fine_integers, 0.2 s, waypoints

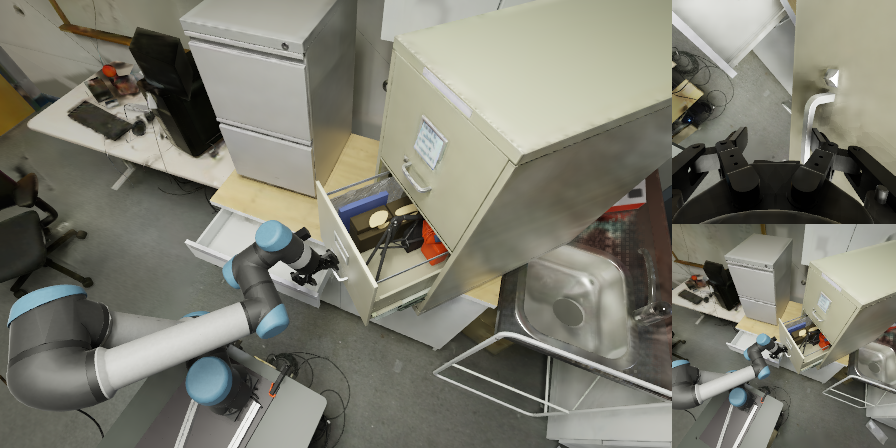R 393 -164 210, 22 -34 -91, 71 -59 39, 70. Camera 43 -382 1114, 49 25 -83, 44 -90 -1
39265,-16422,21042,24820,11258,886,7040

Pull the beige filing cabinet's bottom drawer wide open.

34734,-12666,20842,24877,11283,334,7000
